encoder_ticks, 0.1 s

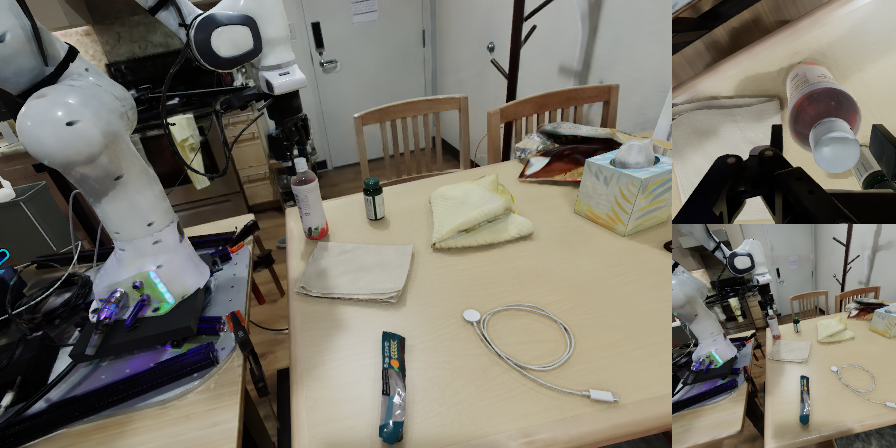R joints 7 -26 25 -167 17 142 47, 293 156 194, 0 -1 -100, 49 87 0, 65. Camera 298 -599 480, 6 85 -52, 97 -17 -17
2127,1756,2333,150,2239,3668,2582,65

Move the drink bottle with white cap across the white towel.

2128,1769,2330,153,2243,3676,2573,65
